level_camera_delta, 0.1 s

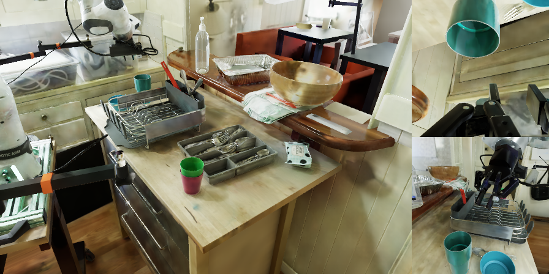R -361 423 1406, -7 78 62, -98 5 -17, 29. Camera 684, 0 52 85, 100 -1 0

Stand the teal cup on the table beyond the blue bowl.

R501499502500500500499
